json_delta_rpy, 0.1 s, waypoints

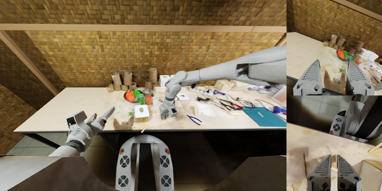R 292 -163 24, -1 0 -100, -26 97 0, 25. L 211 265 221, 92 1 -39, 15 -94 32, 119. Base. Camera -107 22 637, 75 -1 -66, 0 -100 1

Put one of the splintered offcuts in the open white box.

{"right": {"position": {"x": -2.1, "y": 0.9, "z": -2.3}, "rotation": {"roll": -0.2, "pitch": -0.2, "yaw": 0.1}, "grip": 0.14}, "left": {"position": {"x": 0.4, "y": 0.0, "z": -0.3}}, "base": {"forward": 0.0, "left": 0.0, "turn_left": 0.1}}
